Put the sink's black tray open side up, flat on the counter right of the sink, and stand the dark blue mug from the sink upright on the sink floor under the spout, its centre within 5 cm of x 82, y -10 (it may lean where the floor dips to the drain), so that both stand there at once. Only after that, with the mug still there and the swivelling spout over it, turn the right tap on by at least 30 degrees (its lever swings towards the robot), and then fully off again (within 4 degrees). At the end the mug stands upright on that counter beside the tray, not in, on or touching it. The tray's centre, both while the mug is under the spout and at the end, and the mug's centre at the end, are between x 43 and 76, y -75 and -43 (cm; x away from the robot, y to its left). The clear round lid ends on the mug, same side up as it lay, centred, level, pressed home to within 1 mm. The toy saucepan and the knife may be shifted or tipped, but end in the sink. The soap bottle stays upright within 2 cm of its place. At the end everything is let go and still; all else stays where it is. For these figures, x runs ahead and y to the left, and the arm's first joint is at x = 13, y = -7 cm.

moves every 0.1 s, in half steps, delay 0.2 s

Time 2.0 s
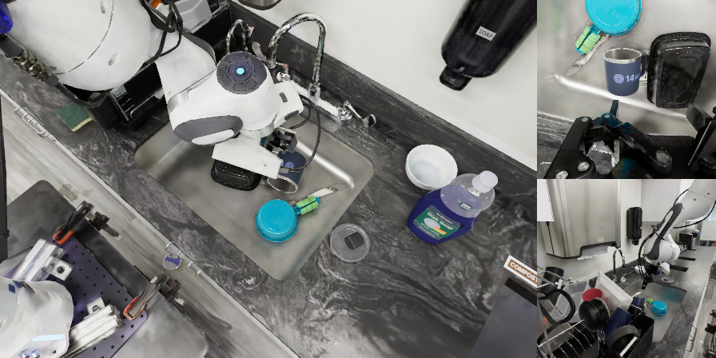C563 R503685363510596526406500535087e432541300

R558608541508498498500
R540564535506498499500
R527524526505498497500
R521500519505498497500
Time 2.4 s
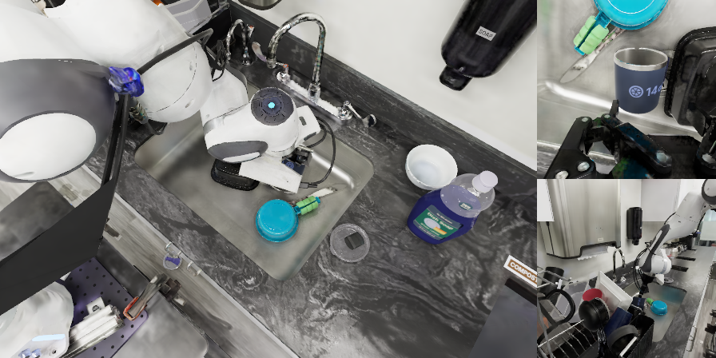C563 R510703366510596526406500535087e444555304

R516492515
R511494510
R507498504
R504500501
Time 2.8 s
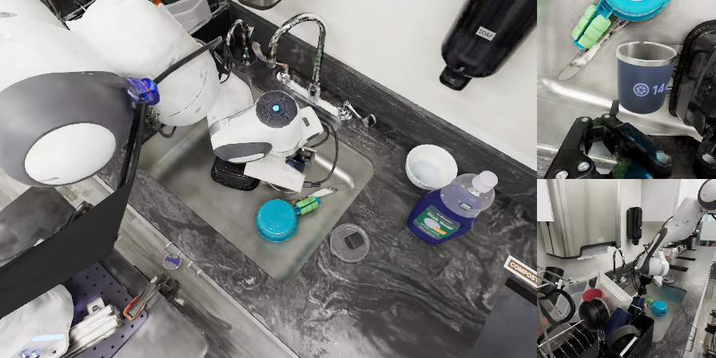C563 R512704368510595528406500534087e446559305

hold
hold
R499504502
hold
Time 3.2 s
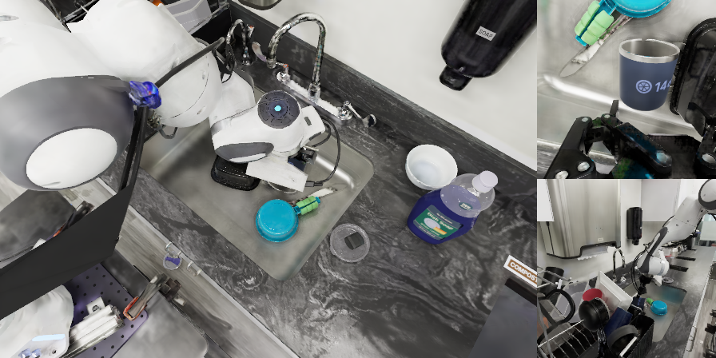C563 R513704368511595529406500534087e446559305

hold
hold
hold
hold
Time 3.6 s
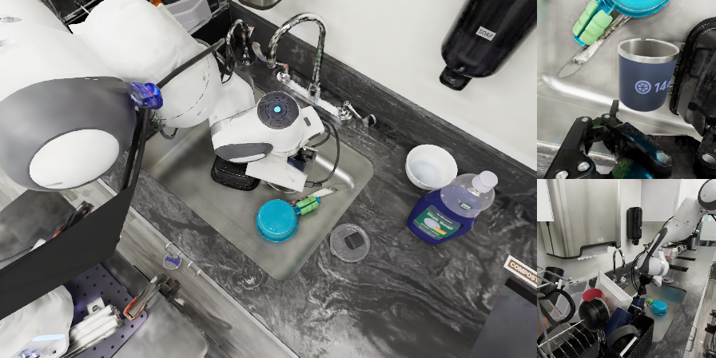C563 R513705369511595529406500534087e446560305

R506524500500502500500
R513552503500504500500
R511562503
R509564504
R507552504
R507538504
R507526504
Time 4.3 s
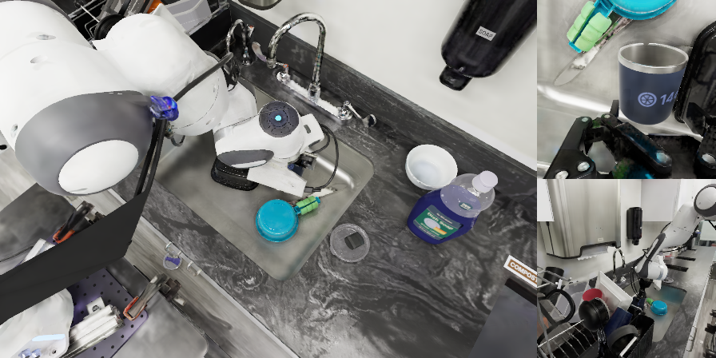C563 R514713368511595528407500536087e449566306

R505522505
R505520503
R503522503
R502516501
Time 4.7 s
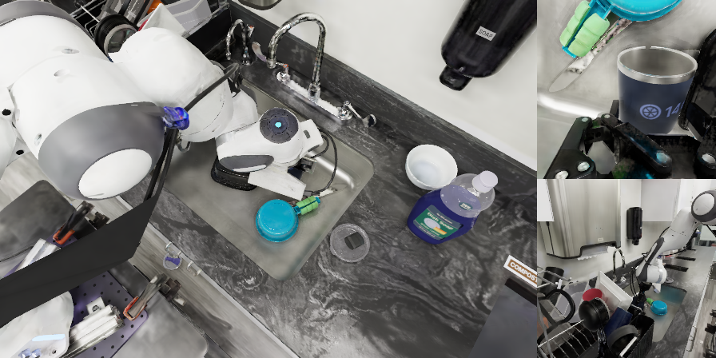C563 R514717369511595529407500536087e450570307

R502510501
R502504501
hold
hold
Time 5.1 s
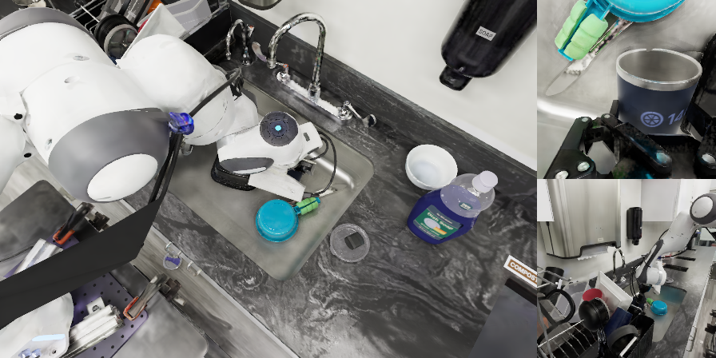C563 R514719369511595529407500536087e451572307

hold
hold
hold
hold
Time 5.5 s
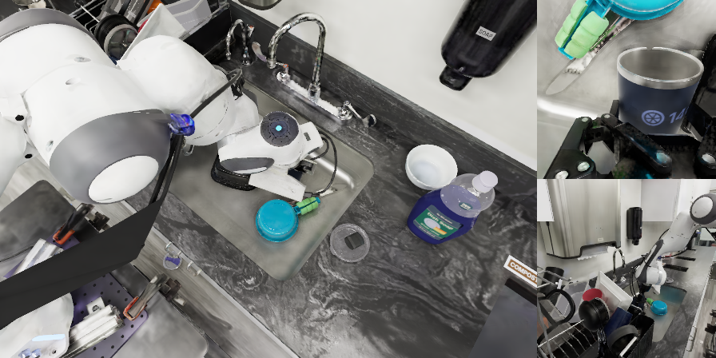C563 R515719369511595529407500536087e451572307

hold
R500500500498498500478
R500498500498500500478
R500468498498500500480
R501440496498500500480
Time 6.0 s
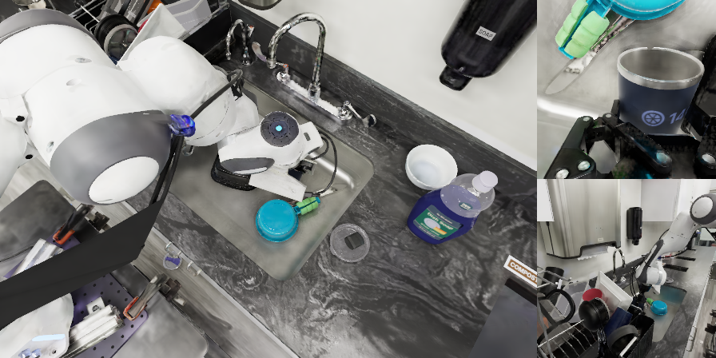C563 R514719369511595529406500535085e451572307

R500410492498502500480
R495386487
R474382471497504505490
R454388458497506505490
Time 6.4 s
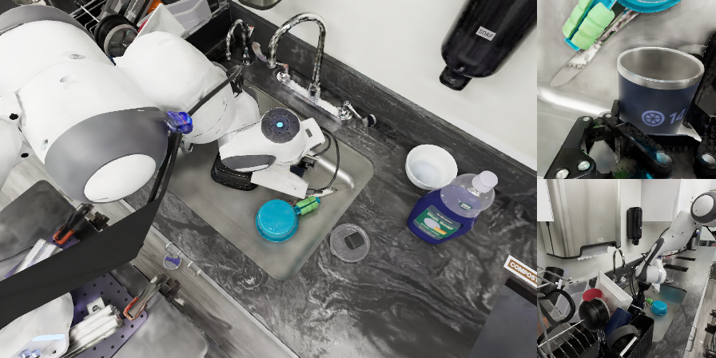C563 R517714371513594530406502535085e450568306

R418414434496510507490
R386434415496514507490
R362454402498518507490
R350462395499520504490
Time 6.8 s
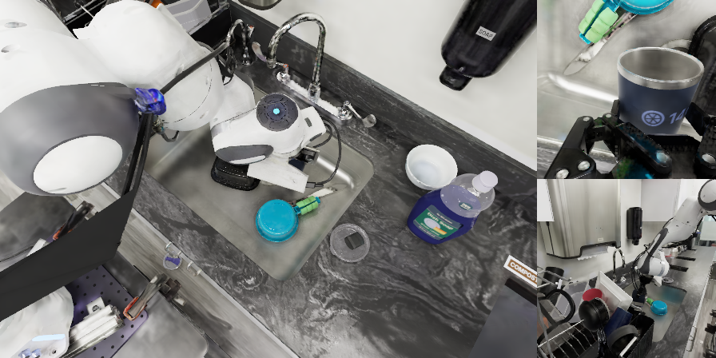C563 R511703366513595529407501536085e447558302

R347466390499520502490
R350466385498518500490
R366476391496516501490
R380486398496516501490
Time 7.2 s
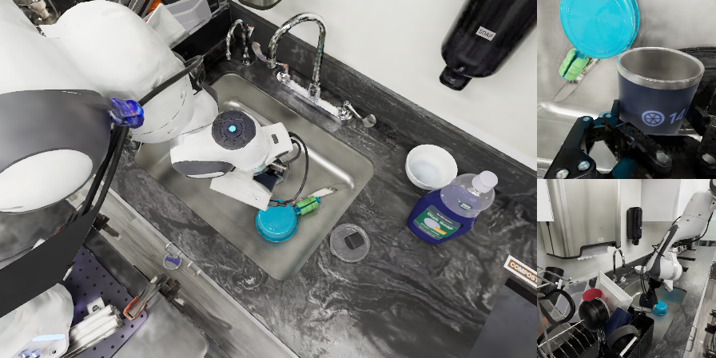C563 R491702355513595529410500543085e446550295

R417508422496514501490
R447528443496512501490
R473552467498508499490
R488570484500506498490
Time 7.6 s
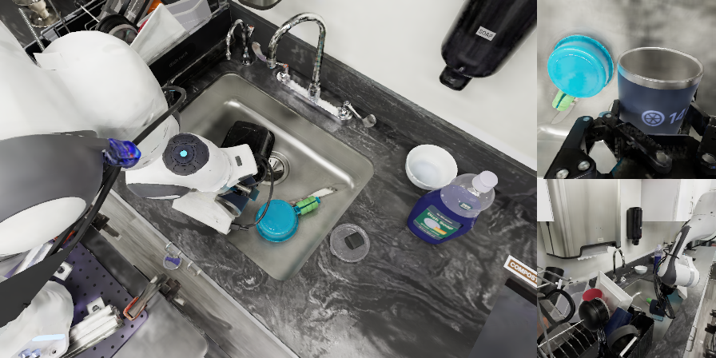C563 R477704343514595527411500546085e448550288

R496556491500506500490
R504538493500506500490
R513516493500506498490
R515500492500506498490
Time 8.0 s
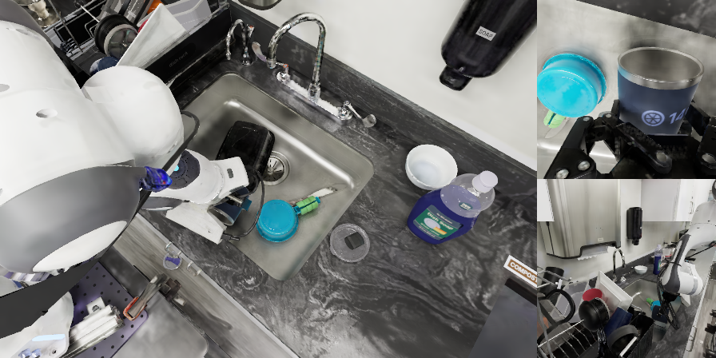C563 R473713342513595527412499547085e453557288

R512494491
R510492489
R505494488
R503494489
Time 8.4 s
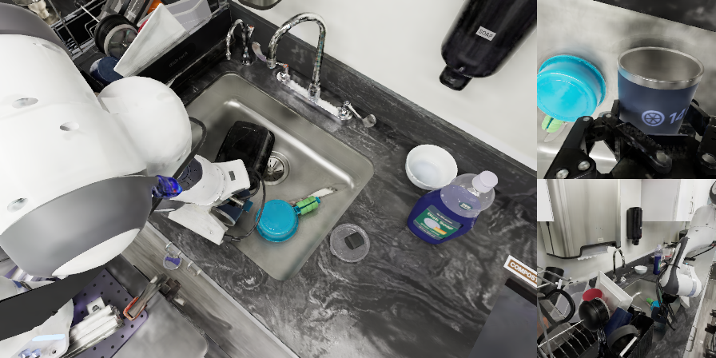C563 R475714342514595528412499548085e454559288

R500492494
R499492496
R495492497
R495494497
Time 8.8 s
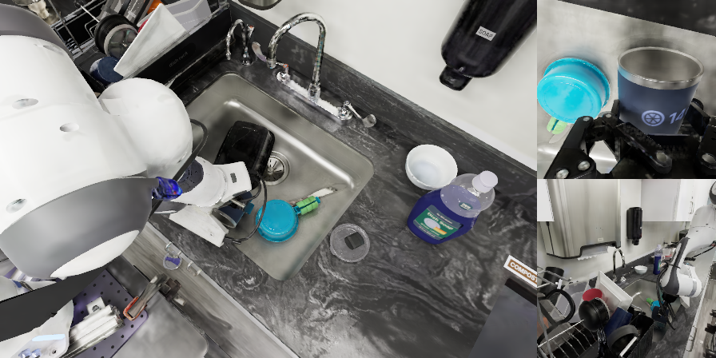C563 R476714341515595527413500549085e454559288

R493496498
R493498498
R494500500
hold
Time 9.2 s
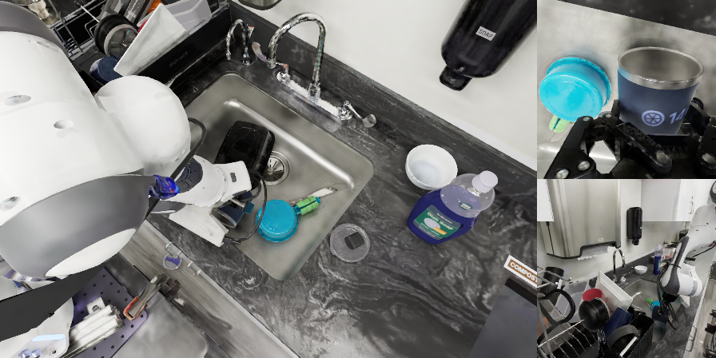C563 R476713341515595527413500549085e454558288

hold
hold
hold
hold
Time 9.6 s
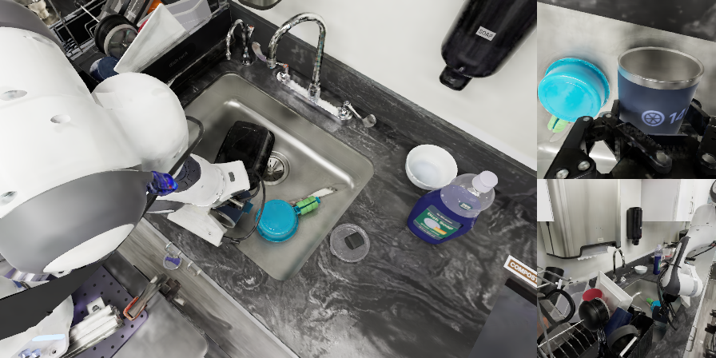C563 R475713341515595527413500549085e454558288

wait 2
R502516501
R502532501
R500538502
R501544504
R502538508
R505532511
R507524511501502498514
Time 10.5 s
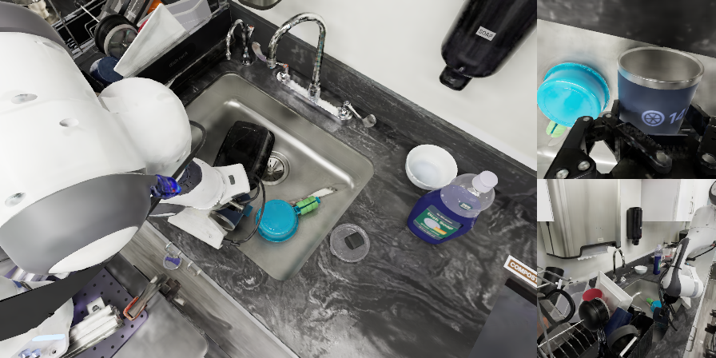C563 R474716340514596526413500549085e454559288

R509520510
R508518508
R506518509
R503518505
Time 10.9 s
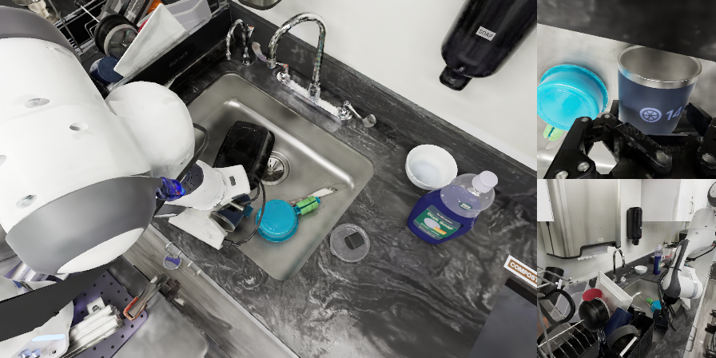C563 R475716340514595526413500549088e455561289

R499518502
R497514503
R492512502
R490510502
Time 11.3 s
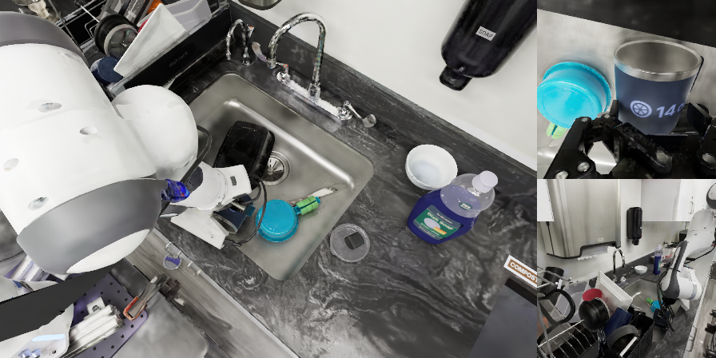C563 R476718341517595526413501550088e456563289

R488508503
R492480502
R496454501
R494430501
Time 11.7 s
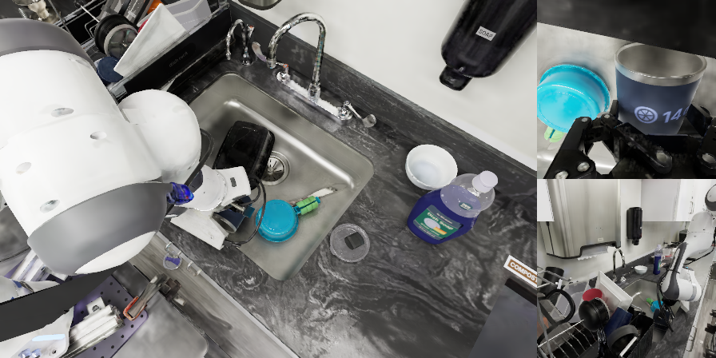C563 R476719341516595526413501550088e456564289

R494410500
R498402499496534517500
R501402498491570531500
R506406500487592538500
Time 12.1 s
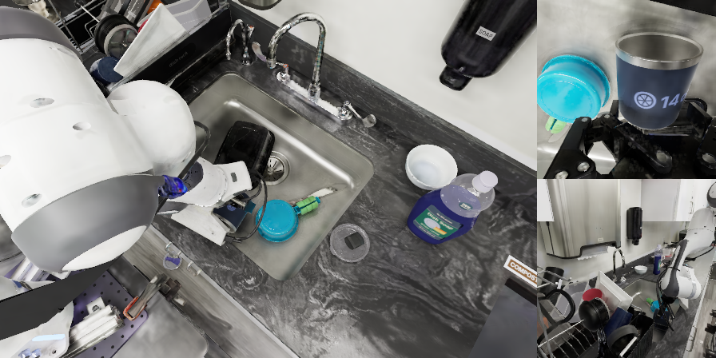C563 R477715343516595527414500551088e453559291

R510414514492574527500
R511414526494580526500
R502436516497562521500
R505442505495578530500
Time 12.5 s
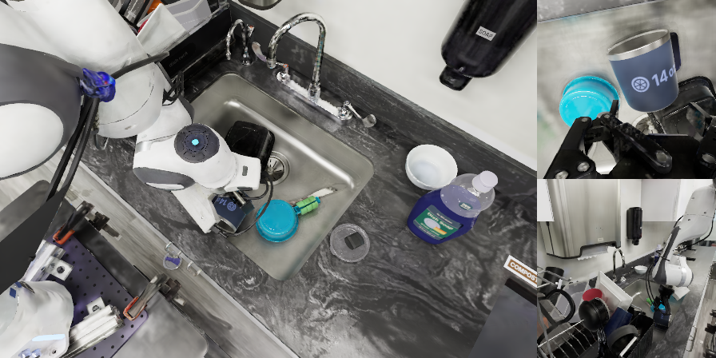C563 R478705344508598516442492581088e436546303

R509442504495596536500
R515440509492610543500
R516440515490614544500
R517448518488612544500
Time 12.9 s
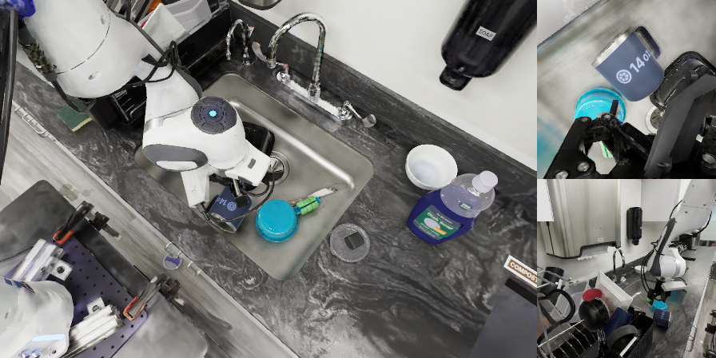C563 R480699345501599511476490597088e424541310

R515458519486612545500
R518474522483616548500
R525488527480620550500
R531506532476620553500
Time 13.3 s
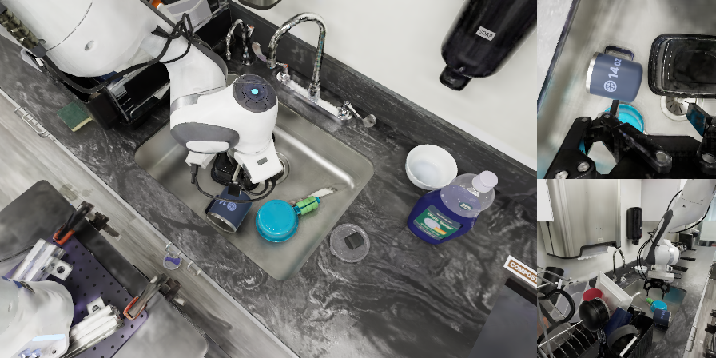C563 R483691349483598510543499590088e421542313

R534520539476620553500
R536534547476618553500
R540542552478614553500
R538546552480604550500
